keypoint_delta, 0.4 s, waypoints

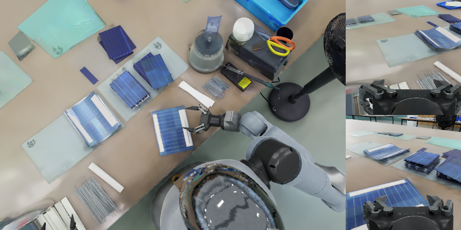R 51 1117 296, -88 44 20, 21 -3 98, 85. L -431 1064 -110, -21 57 79, 96 -2 28, 103. Camera 1176, 0 96 27, 100 0 0

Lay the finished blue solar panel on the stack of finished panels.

R469511490511507472492510484
